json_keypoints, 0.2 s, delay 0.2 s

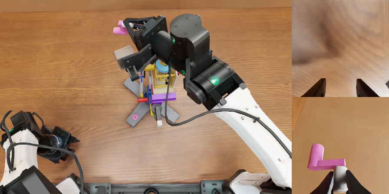R 376 64 425, 69 69 -23, 13 20 97, 14. L 159 278 51, 11 -40 -91, 87 -41 28, 36. Camera 21 36 913, 34 -1 -94, -2 -100 0
{"right": {"points": [293.7, -18.3, 452.4, 374.1, 60.9, 408.3, 378.5, 67.6, 441.7]}, "left": {"points": [146.1, 326.2, 160.5, 183.1, 266.9, 59.0, 134.4, 289.9, 43.3]}}

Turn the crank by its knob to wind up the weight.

{"right": {"points": [273.7, 27.9, 437.0, 355.3, 98.7, 383.8, 358.8, 105.7, 402.3]}, "left": {"points": [146.0, 326.4, 160.4, 183.1, 266.8, 59.1, 134.4, 289.9, 43.3]}}
